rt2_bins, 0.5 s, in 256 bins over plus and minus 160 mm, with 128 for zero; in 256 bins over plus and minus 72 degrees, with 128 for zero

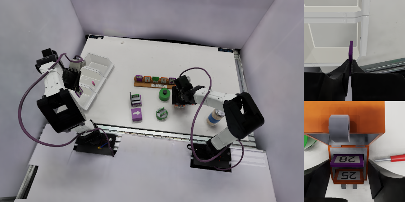R 276 -131 32, 50 7 -87, 13 -99 0, 60. L 221 431 148, 34 -11 -93, -24 -97 3, 5. Camera -198 5 891, 47 3 -88, 11 -99 2

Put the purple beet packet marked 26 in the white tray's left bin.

0 128 128 128 128 128 127 198 128 128 127 128 127 128 255
